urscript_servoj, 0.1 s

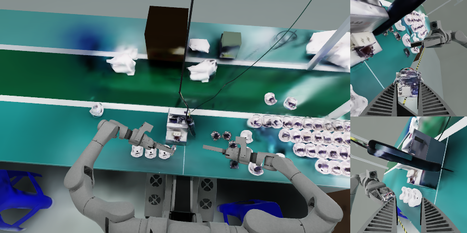R joints -24 -87 -93 -107 114 -33 39, 432 -115 157, 25 92 -31, 25 -37 -90, 47. L joints 47 62 43 -91 -66 65 -67, 399 88 155, -16 -90 -39, -48 -28 83, 41. Camera 35 57 1306, 45 2 -89, 7 -100 2
servoj([-0.4121, -1.5245, -1.6210, -1.8596, 1.9910, -0.5715, 0.6807]) # right
rq_move(155) # right
servoj([0.8290, 1.0821, 0.7504, -1.5855, -1.1532, 1.1356, -1.1646]) # left
rq_move(168) # left

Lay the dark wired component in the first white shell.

servoj([-0.3333, -1.5442, -1.6147, -1.8726, 1.9335, -0.6424, 0.5938]) # right
rq_move(152) # right
servoj([0.6708, 1.1175, 0.8899, -1.6101, -1.0018, 1.0912, -1.2589]) # left
rq_move(183) # left
